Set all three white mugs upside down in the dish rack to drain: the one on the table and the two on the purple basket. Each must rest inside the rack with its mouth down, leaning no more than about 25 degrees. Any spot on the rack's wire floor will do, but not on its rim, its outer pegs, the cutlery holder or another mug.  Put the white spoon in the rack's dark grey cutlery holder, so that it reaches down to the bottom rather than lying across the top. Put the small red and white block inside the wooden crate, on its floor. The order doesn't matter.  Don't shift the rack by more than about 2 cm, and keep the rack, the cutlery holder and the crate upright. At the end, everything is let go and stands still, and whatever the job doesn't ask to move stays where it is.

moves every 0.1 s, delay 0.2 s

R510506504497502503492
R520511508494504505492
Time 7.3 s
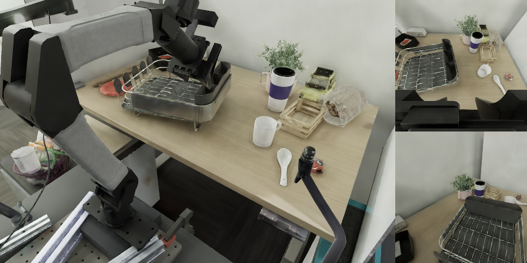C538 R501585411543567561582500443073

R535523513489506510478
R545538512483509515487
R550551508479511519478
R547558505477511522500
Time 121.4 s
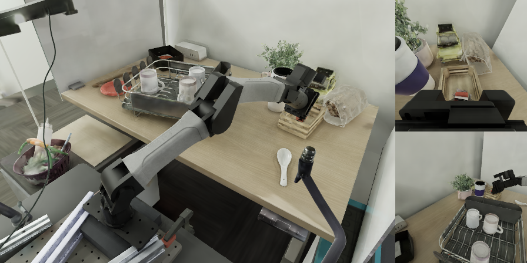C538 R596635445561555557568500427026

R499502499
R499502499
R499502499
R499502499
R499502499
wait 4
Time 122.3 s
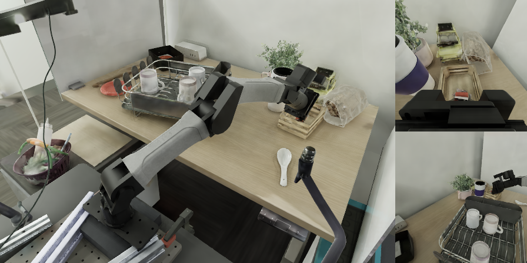C538 R596636444561556557568500427026

R500499500500500500514
R500498500500500500514
R499499500500500500510
R499499500
R499499500
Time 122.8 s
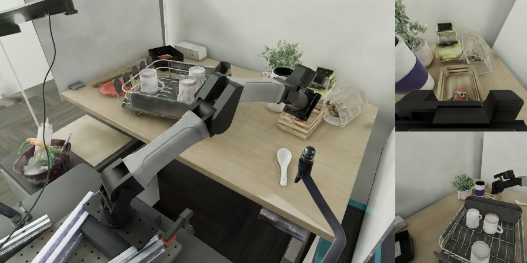C538 R596636444561556557568500427041

R500496501
R501495501
R499488500
R498482499500500500500
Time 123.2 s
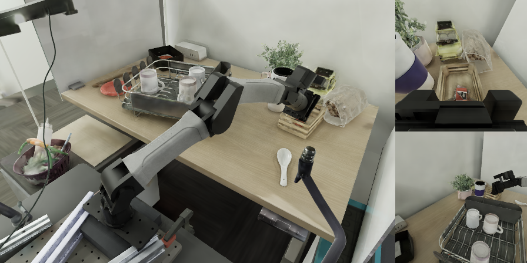C538 R596637444560557556568500427039

R493473494498497502500
R487463490496495503500
R474459476491487506500
R463455464487480509500
R456459449484473510500
R451471438482469512500
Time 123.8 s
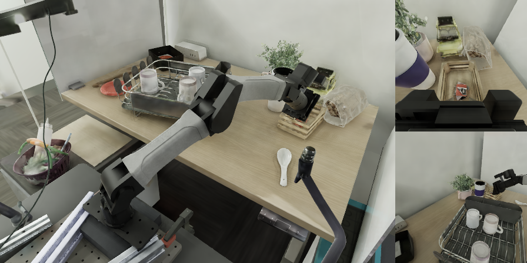C538 R593635440555562555571500429039

R447494427478468514511
R445511422476468515511
R443520422476469516517
R444519424478470515509
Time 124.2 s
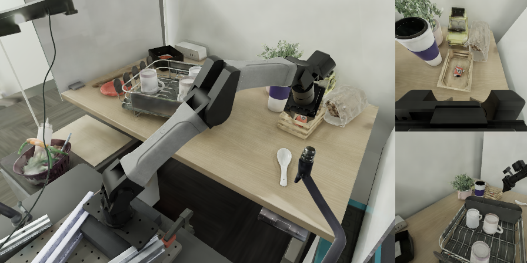C538 R585625421538575554585495447048

R454508440484477512509
R464497454490484509500
R477487476496489504500
R484483491499492501500
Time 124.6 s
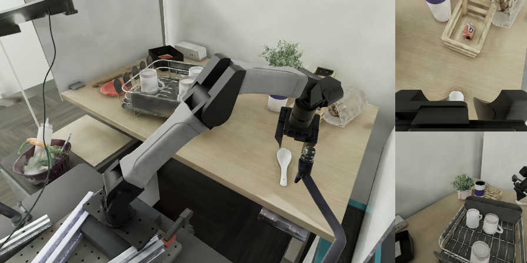C538 R573636398514590542594500467062

R488482499500494500500
R490483501501495500500
R490484501501496501500
R490484501501496501500
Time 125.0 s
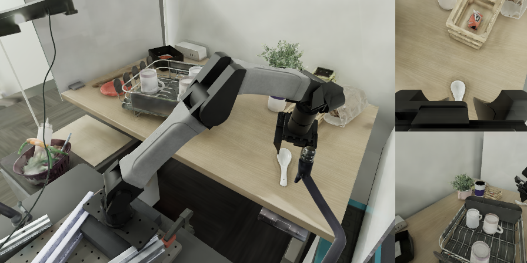C538 R571636393511591540596501472062

R491485502501497501500
R494489502
R497495502
hold
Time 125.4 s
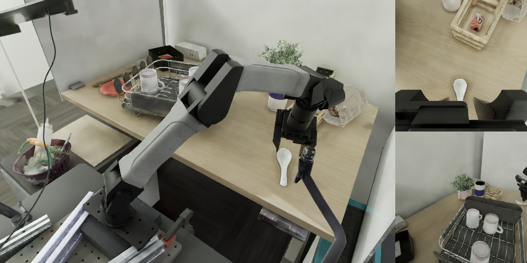C538 R569632393509591540597501474062

R501502501
R502502501
R503502501
R503501501
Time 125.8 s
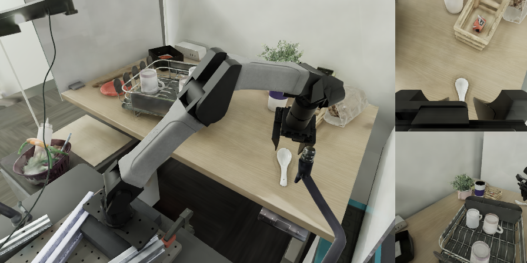C538 R568631393508591540597502475062

R503501501
R503501501
R502502501
R501503500
R500504500
R500504500
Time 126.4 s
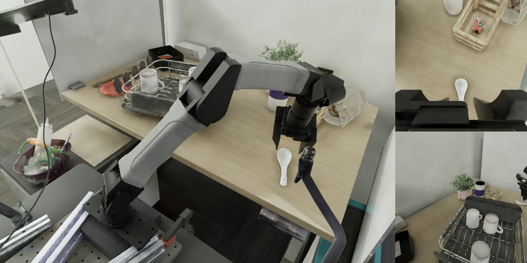C538 R568630393509591541597502475062

R500508501498501501500
R501513502495501502500
R501520504491500503500
R499527505487500505500
R495531504485501506500
R492530500485502506500
R493525496487502505500
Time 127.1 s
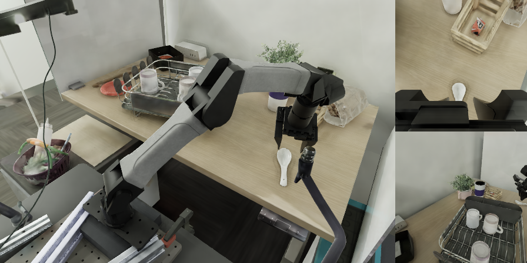C538 R571633396509592538597500477062

R495516492489503504500
R498513493492503502500
R498513494493503501500
R498515496494502501500
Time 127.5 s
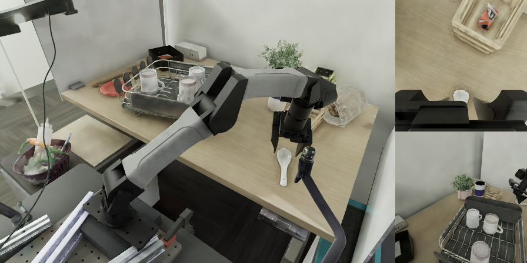C538 R570639399505595531597502478062

R499517498494501501500
R498519499495501502500
R498519498495501502500
R498515497495501501500
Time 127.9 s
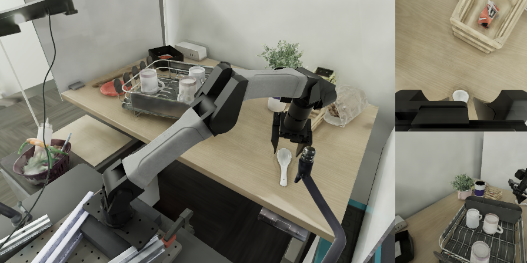C538 R570640399505595530597502477062

R499511497496502500500
R499509497496502500500
R499509497496502500500
R499509497496502500495
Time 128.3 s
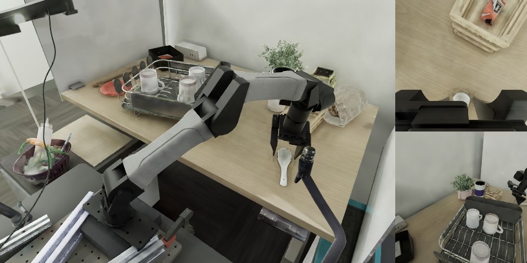C538 R570642399504596529597503478062

R499509496496502500495
R499509497497501500492
R500508498498501500492
R503504499499500499492
R504501500500500499492
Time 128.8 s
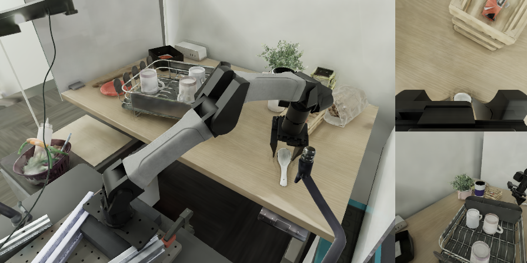C538 R569644398503597526597503477050

R503502501500500499492
R502501501500500500492
R502501501500500500495
R502501501500500500495
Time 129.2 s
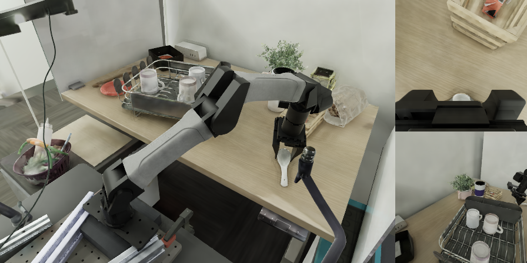C538 R569644398504597525597503476042

R500500500500500500506
hold
hold
hold
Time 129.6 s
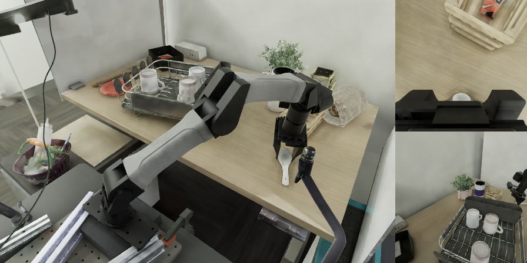C538 R570644398505597525597502476042

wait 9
R495491501501499501500
R492483503502499501500
R486467514508499501500
R480452523512498501500
R475435541521497499500
R474419555528496497500
R473411562533495495500
R477411566535495493500
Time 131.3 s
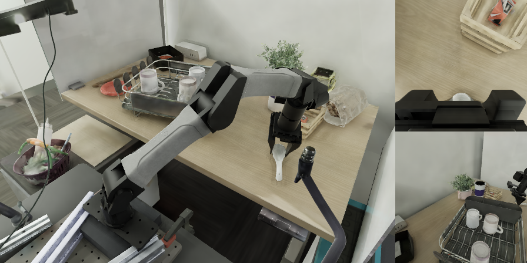C538 R563639402500595531597507477042

R475416564535495494500
R474420562535494495500
R472420561534494496500
R472417560535493495500
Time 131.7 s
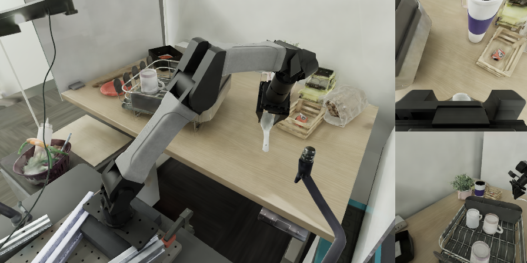C538 R554620419501584554598509484042

R471413559535493495500
R469410557536493494500
R468408556536492494500
R467407555536491494500
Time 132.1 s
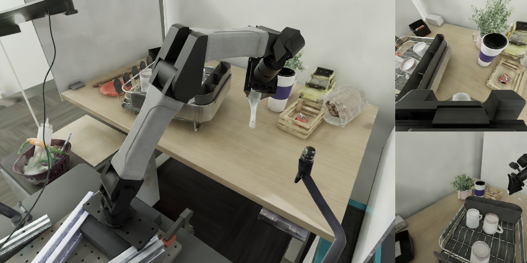C538 R545606435499567574599512491042

R466406555537490493500
R464406553538489493500
R461410550538487493500
R459412548538486492500
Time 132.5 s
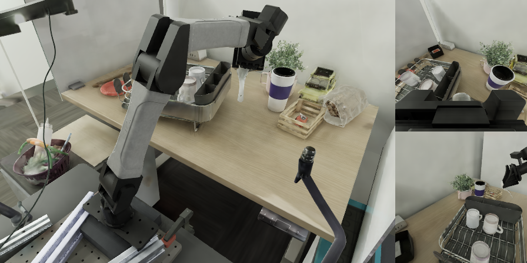C538 R536589451496544590599511499042

R459426543536486492500
R458438538534486492500
R462459528528487493500
R469474520523488493500
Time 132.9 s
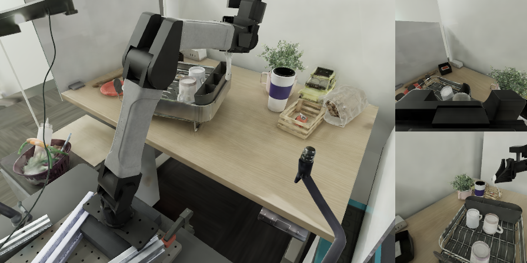C538 R525578467487518598599508511042

R480491510517491494500
R489507503512493495500
R495521498508495496500
R498529496505496497500
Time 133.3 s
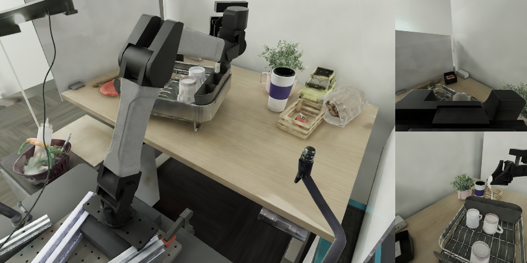C538 R517576474480501598598502520042

R500531494504496497500
R501530493504496496500
R500526493504496496500
R502523492504497497500
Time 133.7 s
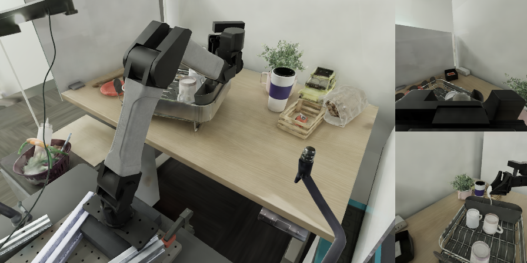C538 R516590473479500598598503521042

R503514492503497498500
R503508494503497498500
R502498496503497498500
R501493497503497497500
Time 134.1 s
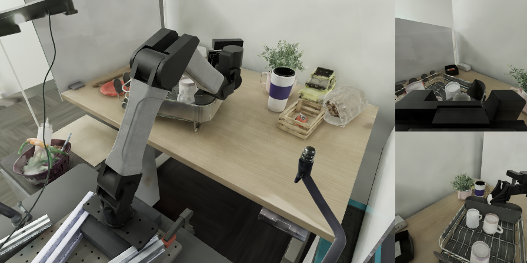C538 R515602471478502598598505522042

R501492497503497498500
R501492497503497498500
R501493497503497498500
R501493497502497498500
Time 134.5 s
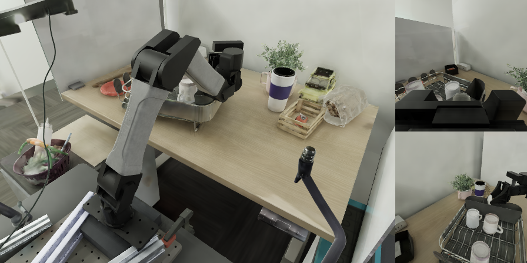C538 R516602471478501598598504522042

R501495498502498498500
R500496499
R500496500
R499497501
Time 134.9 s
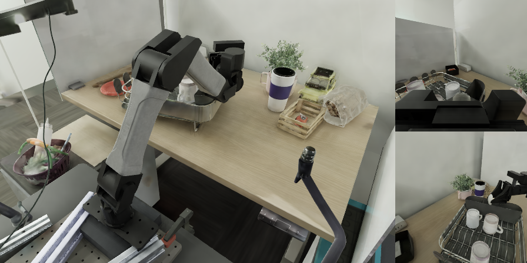C538 R516602470477500597597503523042

R500498501
R500498501
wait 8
R501498500500500500522
R501499500500500500522
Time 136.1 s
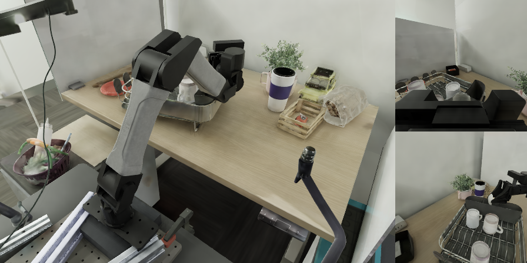C538 R516601470476499597597502524042

R501498500500500500514
hold
hold
hold
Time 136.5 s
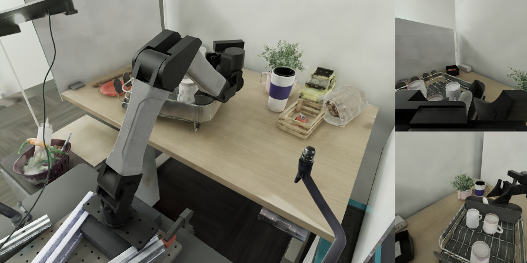C538 R516601470476499597597502524063

hold
hold
R501498494499500500505
R502498487498499500505
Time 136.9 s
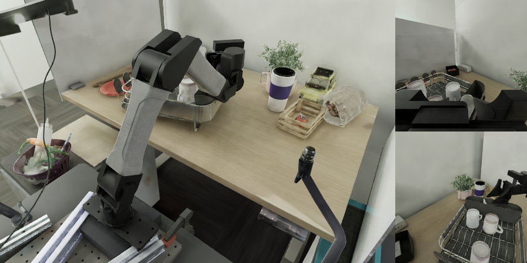C538 R516601470476499597597502524062

R503497475495499501508
R503495464493498501505
R500492452488498501506
R495491447485497502500
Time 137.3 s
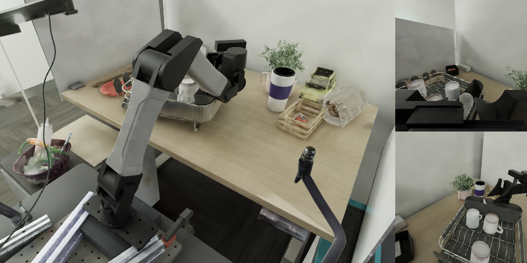C538 R518600468476500597597502524069

R491489448485497501500
R488490451485497502500
R489490461489497501500
R492487470493498500500
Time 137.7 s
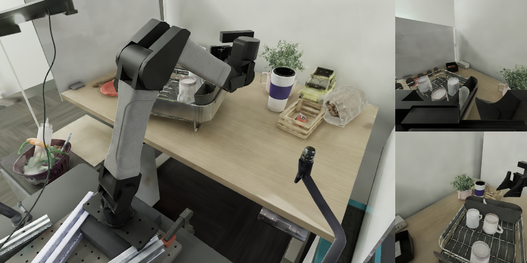C538 R521592455477509597597501523073

R494491482496498500500
R494492489
R494494493
R493495494
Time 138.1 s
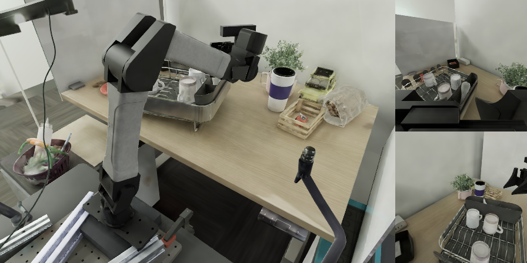C538 R521589447477515596597502523073

R494494494
R495493494
R496493495
R497495497
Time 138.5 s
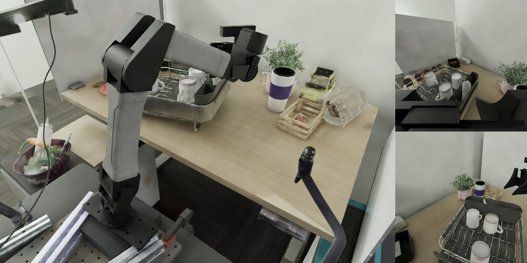C538 R520589446476516596597503524073

R499498498
hold
hold
hold
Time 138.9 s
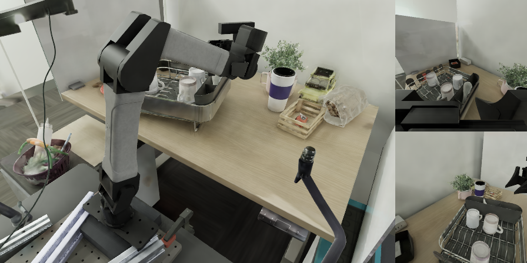C538 R519587445475516596597502525073

hold
hold
hold
hold
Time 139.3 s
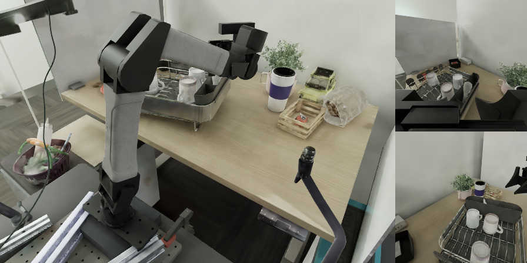C538 R519587445475516596597502525073

hold
hold
hold
hold
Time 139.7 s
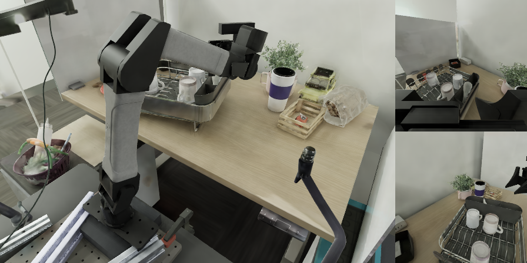C538 R519587445475516596597502525073

hold
hold
hold
hold
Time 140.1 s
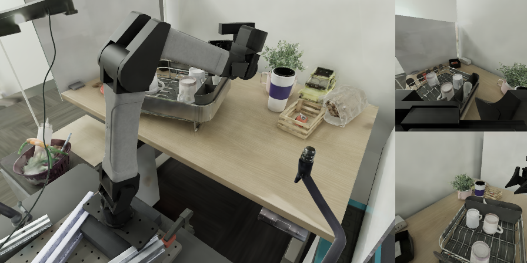C538 R519587445475516596597502525073

done
